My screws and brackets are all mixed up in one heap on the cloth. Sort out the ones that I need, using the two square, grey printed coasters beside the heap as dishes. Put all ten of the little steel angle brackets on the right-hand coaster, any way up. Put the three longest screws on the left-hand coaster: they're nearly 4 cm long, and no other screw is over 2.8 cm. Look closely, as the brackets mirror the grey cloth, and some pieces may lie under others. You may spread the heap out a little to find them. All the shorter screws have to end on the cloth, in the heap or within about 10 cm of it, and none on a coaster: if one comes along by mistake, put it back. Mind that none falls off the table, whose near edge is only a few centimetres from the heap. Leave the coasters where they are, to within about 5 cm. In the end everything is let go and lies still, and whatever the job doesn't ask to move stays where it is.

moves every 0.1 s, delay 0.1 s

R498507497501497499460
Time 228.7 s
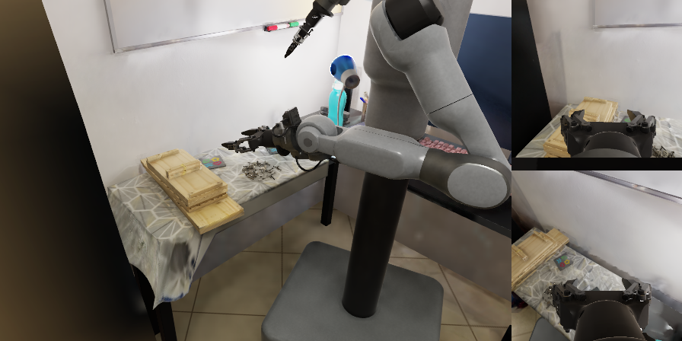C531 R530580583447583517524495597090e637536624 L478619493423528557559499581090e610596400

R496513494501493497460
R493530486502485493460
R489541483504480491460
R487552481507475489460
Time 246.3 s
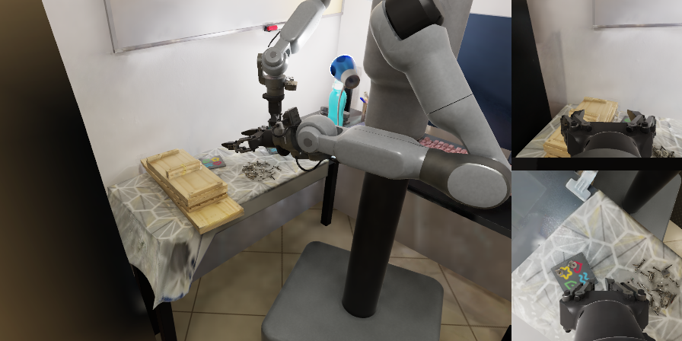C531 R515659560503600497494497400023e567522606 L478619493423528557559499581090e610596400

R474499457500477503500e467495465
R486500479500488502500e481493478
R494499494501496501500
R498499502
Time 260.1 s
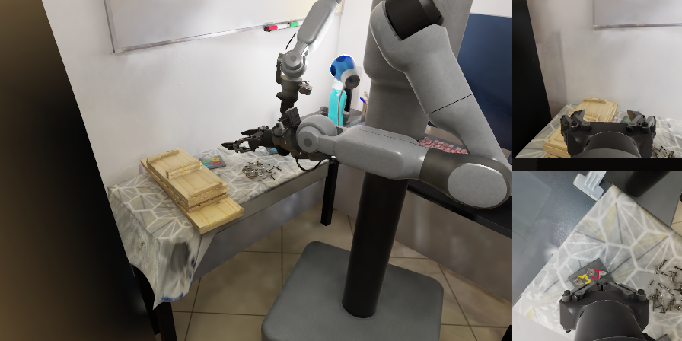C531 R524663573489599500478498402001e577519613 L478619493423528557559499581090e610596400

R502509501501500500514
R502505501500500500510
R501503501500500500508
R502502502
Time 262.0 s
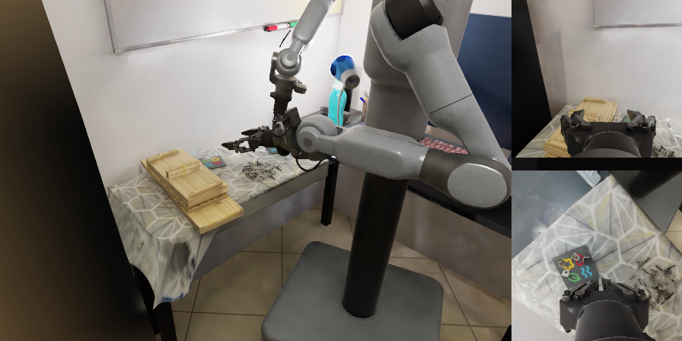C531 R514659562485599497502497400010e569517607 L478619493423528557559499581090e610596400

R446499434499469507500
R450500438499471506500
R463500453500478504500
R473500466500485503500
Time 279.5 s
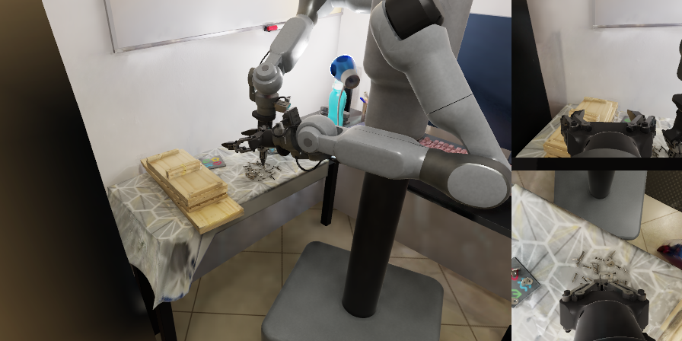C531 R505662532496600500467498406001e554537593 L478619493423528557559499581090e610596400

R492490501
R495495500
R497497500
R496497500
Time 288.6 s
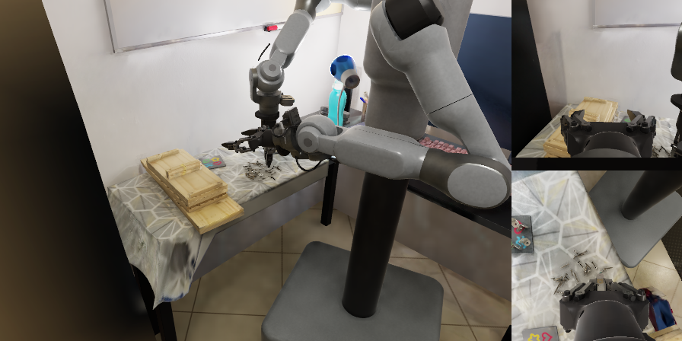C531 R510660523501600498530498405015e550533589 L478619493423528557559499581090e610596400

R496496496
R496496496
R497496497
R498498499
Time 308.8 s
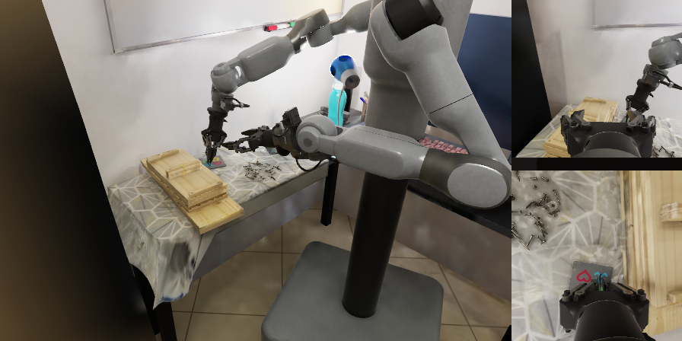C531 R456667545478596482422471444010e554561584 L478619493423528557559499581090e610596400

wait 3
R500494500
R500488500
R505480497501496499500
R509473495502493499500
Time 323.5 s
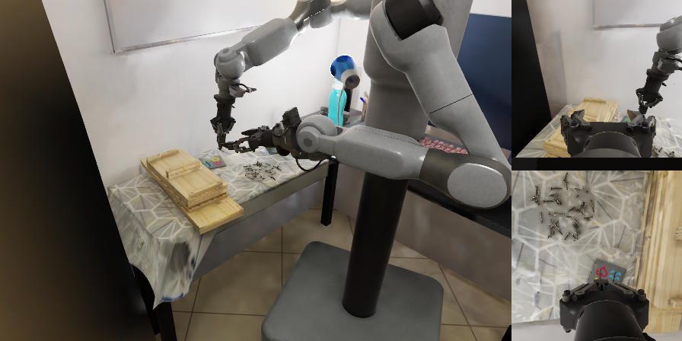C531 R463658550483598489428480434001e554547591 L478619493423528557559499581090e610596400

R490526496498506501500
R501524496e501519492
R503520498e502517494
R502512497499500499514
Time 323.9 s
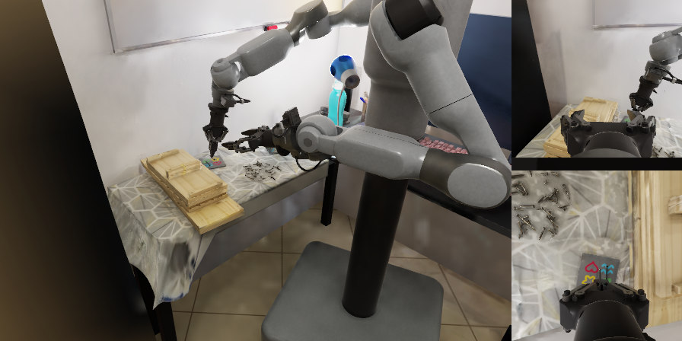C531 R458666550480597489421477443001e552554585 L478619493423528557559499581090e610596400

R502506498499500500509
R500502499500500500507
R501502499
R501502499
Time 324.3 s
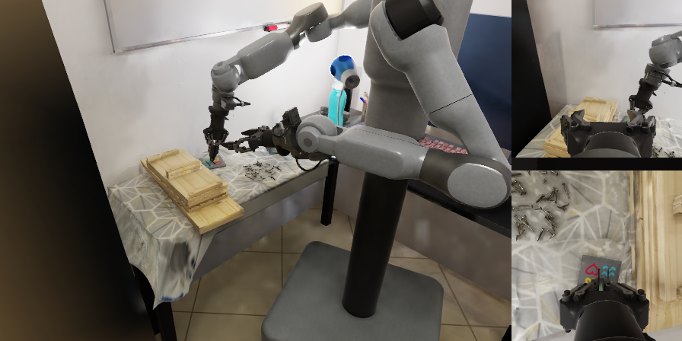C531 R458667550480597488421477443009e552556585 L478619493423528557559499581090e610596400

R501502499
hold
hold
hold
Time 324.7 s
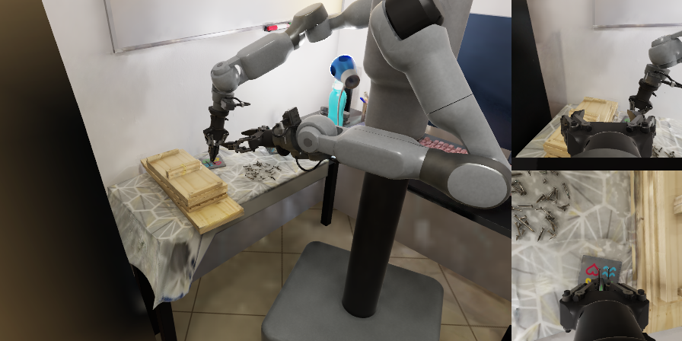C531 R458668549480597488421477443009e552556585 L478619493423528557559499581090e610596400

hold
R500494500
R500488500
R505479499501496500500
R510473501501493500500
R533478500504480498500
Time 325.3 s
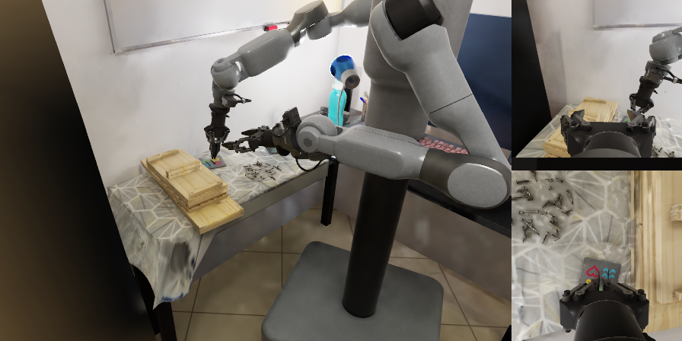C531 R460663548482598488423478440009e553554587 L478619493423528557559499581090e610596400

R554486501508468496500
R568494499510461494500
R572496499510459493500
R558498499508468495500e510487515
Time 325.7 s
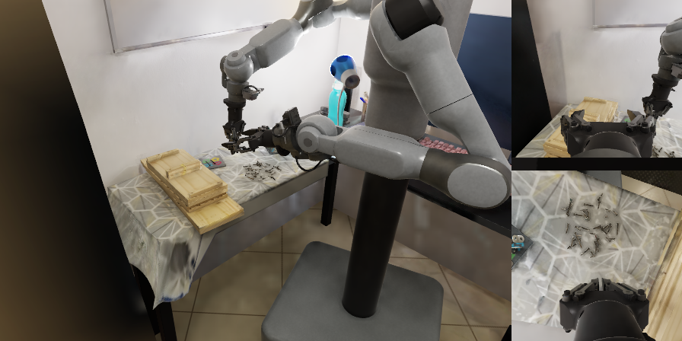C531 R485659545495600494465492407009e557545595 L478619493423528557559499581090e610596400

R542498500506477497500e507491510
R522499501502488498500
R507499501501496499500
R499499503
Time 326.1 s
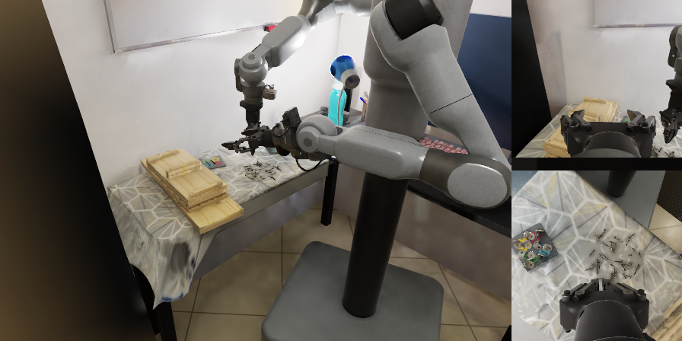C531 R496659543499600497485497401009e559542598 L478619493423528557559499581090e610596400

R499499502
R499499502
R499499502
hold
hold
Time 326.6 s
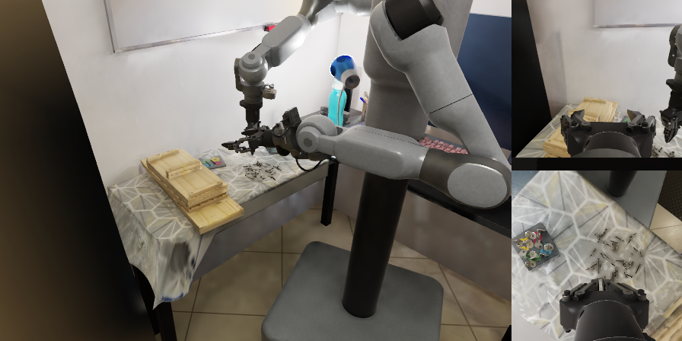C531 R496659544499600498485498401009e559542598 L478619493423528557559499581090e610596400

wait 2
R504507499
R507515498
R509523497499499499500
R509526497
R505521499
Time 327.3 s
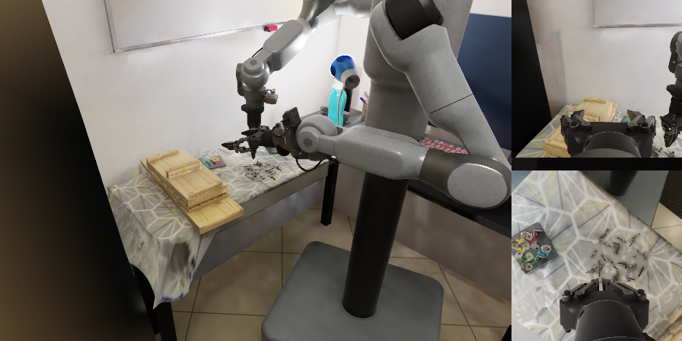C531 R497664544499600498485498401009e559544598 L478619493423528557559499581090e610596400

R504516498
R502510498e496500495
R502507498e495497496
R500503499
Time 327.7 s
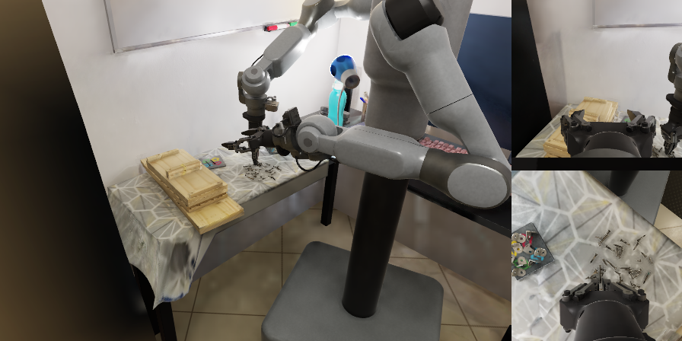C531 R498670544499600498485498401009e559547597 L478619493423528557559499581090e610596400

R500503499
R501503499500499500491
R501503499500499500491
R502502499
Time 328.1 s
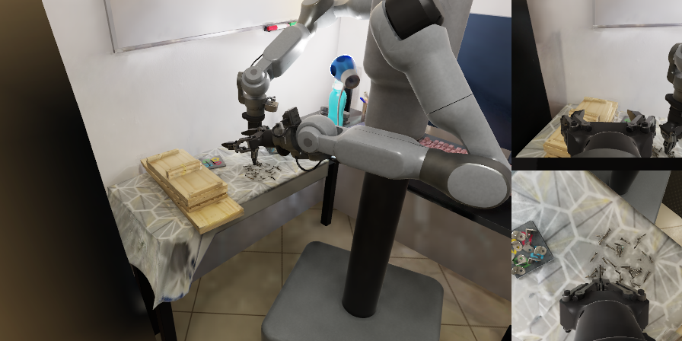C531 R498670544499600498486498401003e558546596 L478619493423528557559499581090e610596400

R502501498
R502501498
R502501499
R501501499
R501501499
R501501499
R501501499
R501501499
R501501499
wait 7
R501496499
R501492499
R499480500
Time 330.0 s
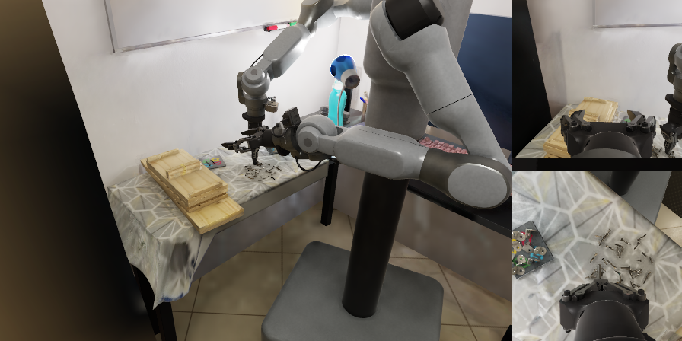C531 R499670543499600498486498401001e558546596 L478619493423528557559499581090e610596400

R494469504
R488469504500502502500
R486474504
R490485503e497488499
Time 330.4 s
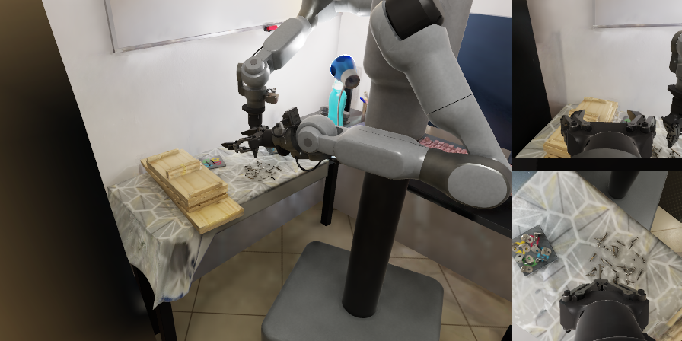C531 R498662543500600497485497401001e558541598 L478619493423528557559499581090e610596400

R493492502e497491499
R496496502
R497497502
R496497501
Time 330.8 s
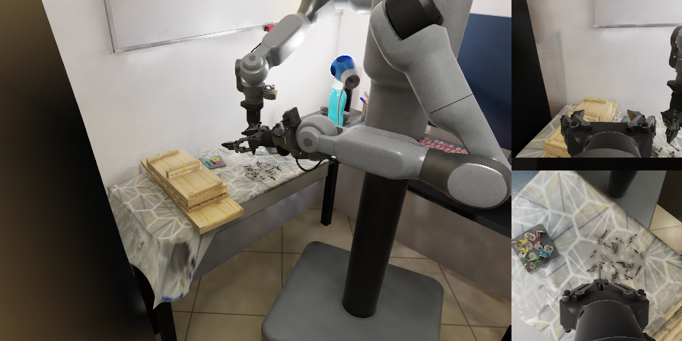C531 R497659544499600497485497401001e558539598 L478619493423528557559499581090e610596400

R496497501
R497497501
R498498501
hold
hold
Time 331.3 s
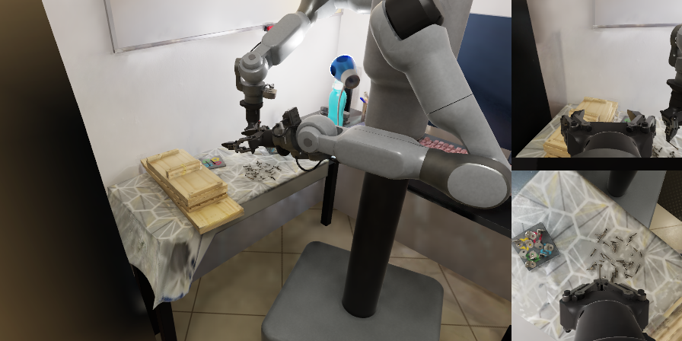C531 R496659544499600498485497401001e558539598 L478619493423528557559499581090e610596400

hold
R490499502499509501500
R480498504498517501500
R462498507496529503500
R450499508495538504500
R444500510494543505500
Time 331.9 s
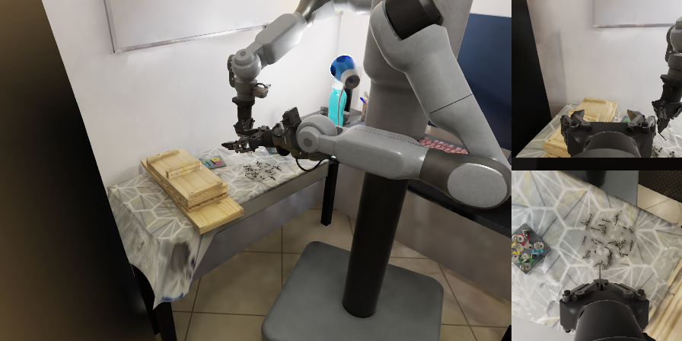C531 R485657547494600495455493411001e557541596 L478619493423528557559499581090e610596400

R442501508494544505500
R454508505495535503500
R464515502496527502500
R482522499497514501500
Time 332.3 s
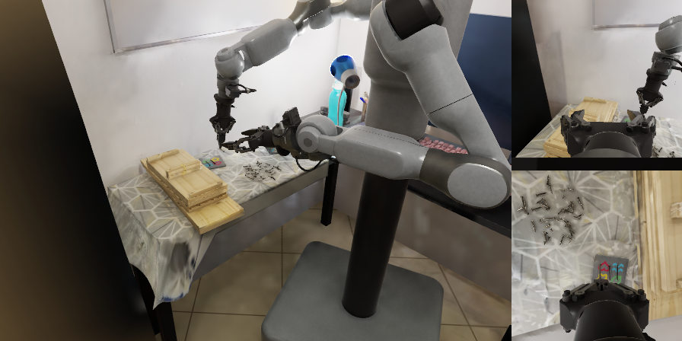C531 R464658554485599494415484449001e554548591 L478619493423528557559499581090e610596400

R495526496498504500500e499523489
R502523496e501519493
R503519496
R501510497500500500514
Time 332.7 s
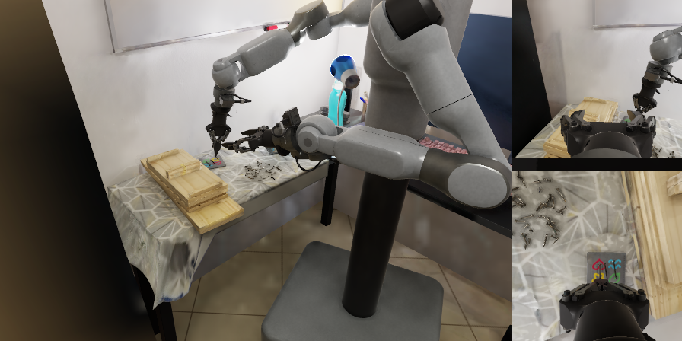C531 R461667554484598493411482457001e552555586 L478619493423528557559499581090e610596400

R500505498500500500509
R500502498500499500507
R501502499
R501502499
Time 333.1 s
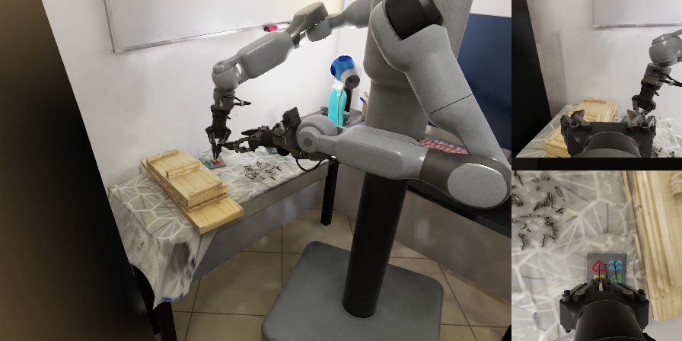C531 R461668553484598494411482457009e552556585 L478619493423528557559499581090e610596400

R501502499
R501501499
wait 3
R501482499
R501464499
R505440507500500500500
R511427516501500499500
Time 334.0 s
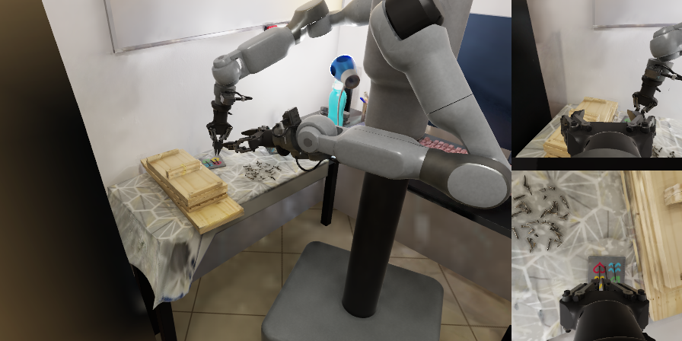C531 R463660552485599494412484456009e554552589 L478619493423528557559499581090e610596400

R531443534503499496540
R548464546505497493540
R551486546504498492540
R542495538503499493540
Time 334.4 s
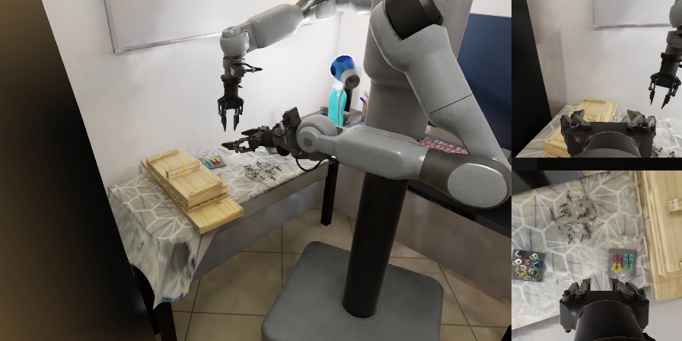C531 R479642566494600498412494452049e562539601 L478619493423528557559499581090e610596400

R522498521502500496540
R507499508501500499528e503493503
R500498501500500500513
R500498501
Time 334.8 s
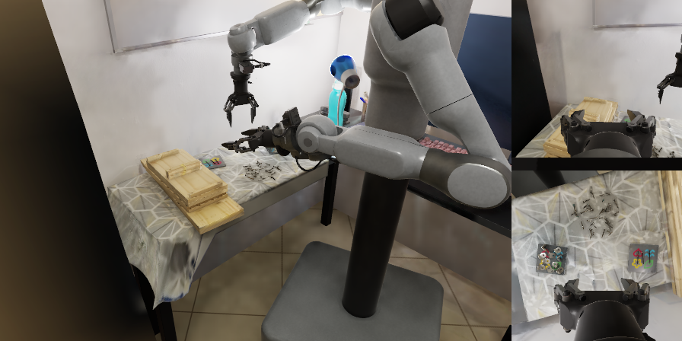C531 R485642571498600500412498452088e566537605 L478619493423528557559499581090e610596400

R499498500
hold
hold
hold
hold
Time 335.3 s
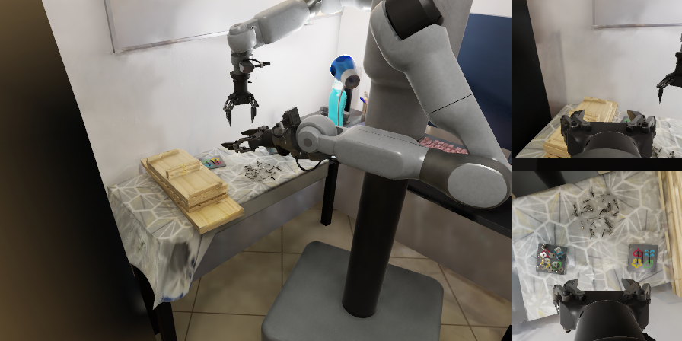C531 R484642571498600500412498452089e566536605 L478619493423528557559499581090e610596400

hold
hold
hold
hold
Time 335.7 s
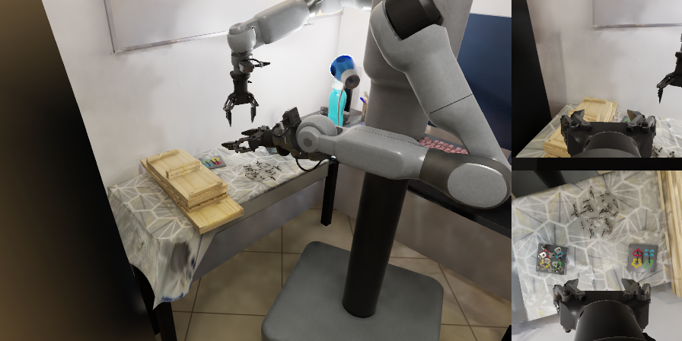C531 R484641571498600500412498452089e566536605 L478619493423528557559499581090e610596400

hold
hold
hold
hold
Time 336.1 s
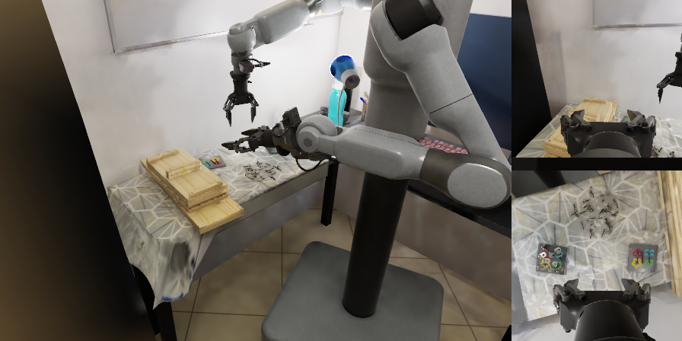C531 R484641571498600500412498452089e566536605 L478619493423528557559499581090e610596400

hold
hold
hold
hold
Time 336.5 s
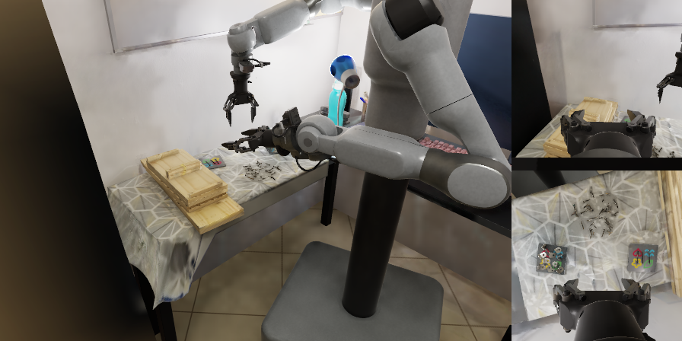C531 R484641571498600500412498452089e566536605 L478619493423528557559499581090e610596400

done
